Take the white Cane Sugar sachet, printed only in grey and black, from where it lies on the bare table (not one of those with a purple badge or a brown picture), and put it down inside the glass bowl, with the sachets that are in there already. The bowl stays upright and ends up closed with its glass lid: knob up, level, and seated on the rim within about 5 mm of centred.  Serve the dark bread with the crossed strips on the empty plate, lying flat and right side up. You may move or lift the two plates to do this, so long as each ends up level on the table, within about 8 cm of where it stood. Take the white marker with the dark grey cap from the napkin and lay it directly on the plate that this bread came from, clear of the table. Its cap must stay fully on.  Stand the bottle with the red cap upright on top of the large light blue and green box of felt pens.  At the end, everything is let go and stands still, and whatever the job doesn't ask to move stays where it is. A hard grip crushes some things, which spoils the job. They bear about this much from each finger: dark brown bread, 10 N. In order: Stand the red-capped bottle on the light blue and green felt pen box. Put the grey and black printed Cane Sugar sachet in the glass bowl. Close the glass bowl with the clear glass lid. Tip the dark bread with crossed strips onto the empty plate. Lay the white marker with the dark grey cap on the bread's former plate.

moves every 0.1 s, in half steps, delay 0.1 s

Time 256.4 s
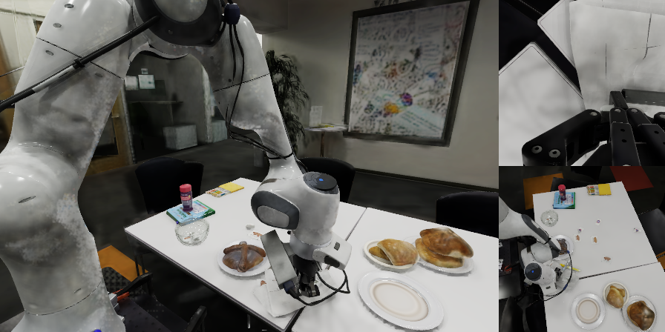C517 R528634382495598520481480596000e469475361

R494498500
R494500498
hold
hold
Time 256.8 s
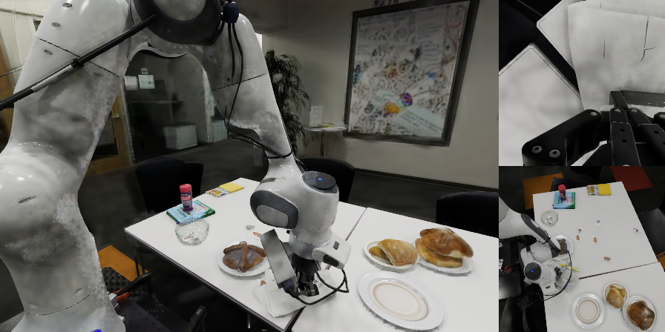C517 R528633382495598520481480596000e469475361

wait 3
R504488495501498498500
R503476491501494498500
R503458492501480496500
R499444496500466494500
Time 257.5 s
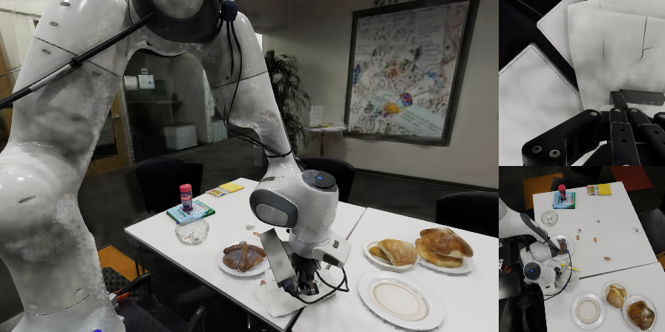C517 R528632382496598520480480596000e468474361

R496450505500452494530
R491460514501446492530
R488478521500444494527
R487492527498442493517
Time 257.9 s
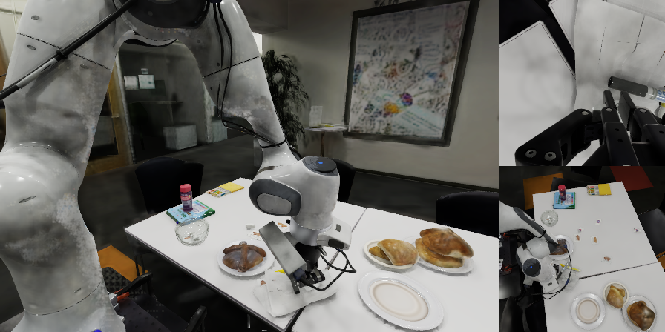C517 R529625383496598519461481590017e464470359

R485500531498440493507
R487504532498440493500
R491504533499440491500
R493504532499440491500
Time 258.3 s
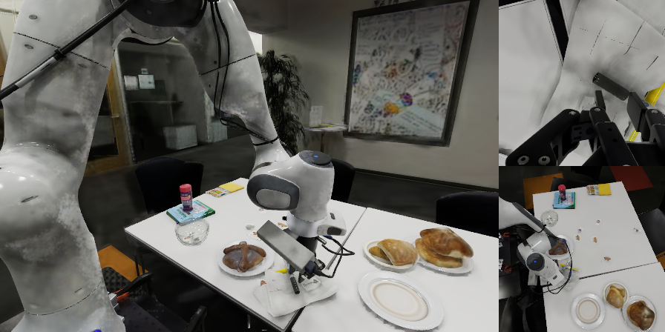C517 R527624388495598517437483576030e462469360

R498504531499442491500
R502504532498442489500
R504506533498442489500
R507506536498440487500
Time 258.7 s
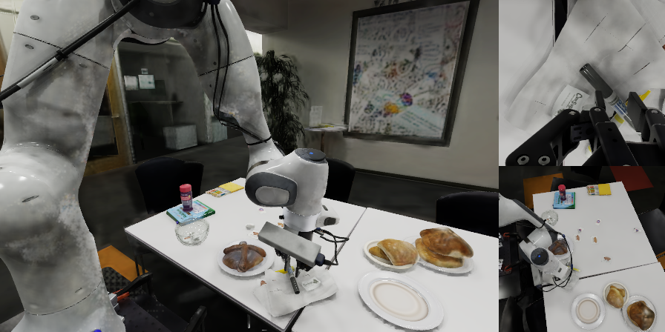C517 R525624392494599516419486556030e462469360

R509506537500440487500
R509508537500440487500
R511510535498442487500
R512512534498442487500
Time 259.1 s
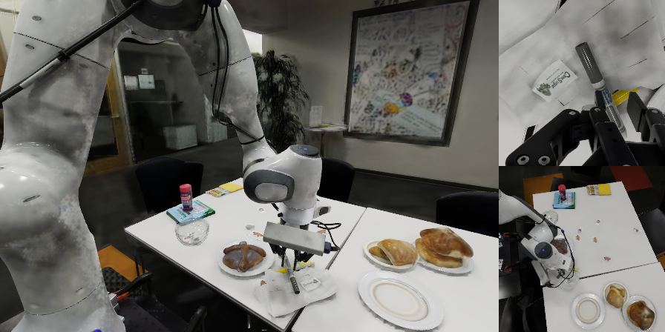C517 R523624398495599514406491532030e461469361

R512512525499458491500
R512514525499462491500
R514516522499464491500
R513516523499462491500
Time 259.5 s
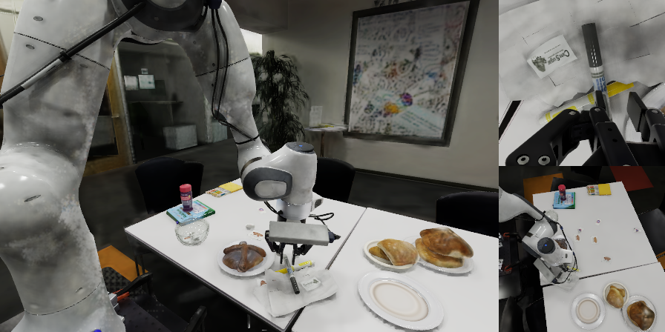C517 R523623401496599513401495512030e461469362

R514518520498470493500
R514518522498470493500
R516518522498468493500
R515518524498466493500
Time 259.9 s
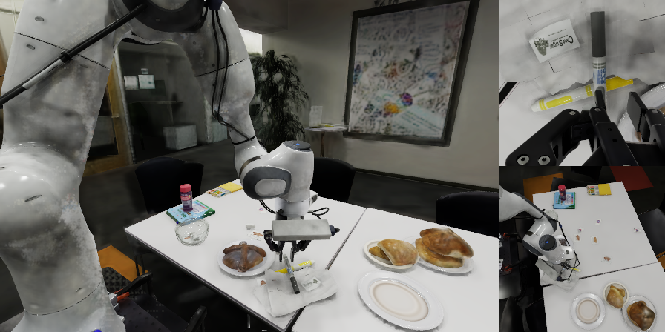C517 R522623403497599512400497498030e461469362

R514520520500474494500
R516520514499482496500
R516520510499490496500
R517518506499492497500
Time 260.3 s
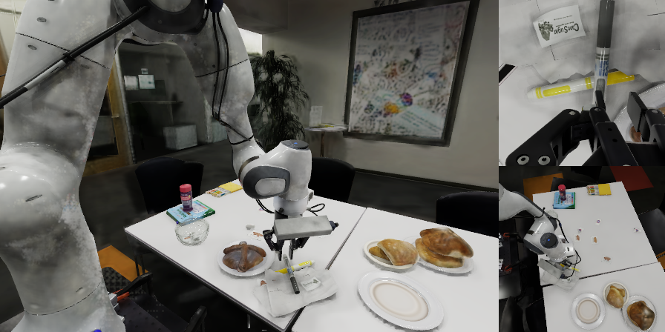C517 R522623405497599512401499489030e461470363

R517518506499492497500
R517516506499492497500
R515516505
R511514504
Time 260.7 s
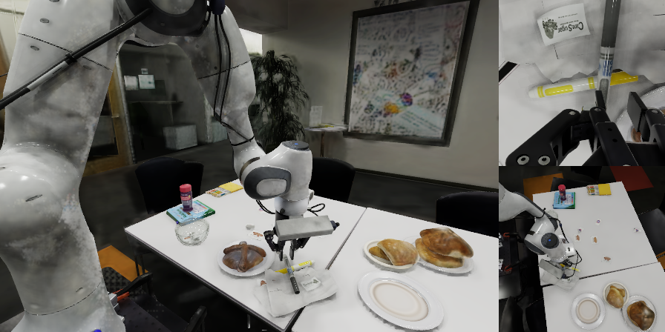C517 R523624406498599512401499486030e462470364

R506508500
R503502499
hold
R499494497
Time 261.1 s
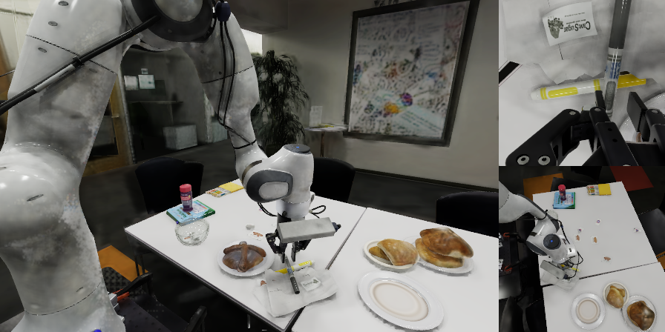C517 R524626406498599512401500485030e463472365

R499494497
R499494497
R498494499
R496494499
R496494499
R496496499
R496496499
R496496499
R494498498
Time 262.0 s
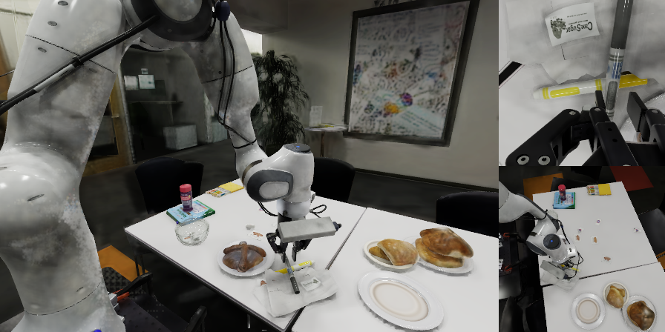C517 R525626406498599512401500485030e463472365

R494498498
R494500498
R494500498
hold
